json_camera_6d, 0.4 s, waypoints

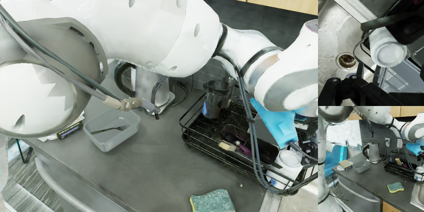R 348 111 645, 20 70 68, -14 -67 73, 87. Camera 695, 0 -75 -66
{"arm": {"position": [0.348, 0.111, 0.645], "rotation": [-0.970, 0.241, 0.036, -0.139, -0.671, 0.728], "gripper": 0.087}}

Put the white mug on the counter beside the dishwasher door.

{"arm": {"position": [0.359, 0.114, 0.652], "rotation": [-0.969, 0.246, 0.032, -0.143, -0.657, 0.741], "gripper": 0.087}}
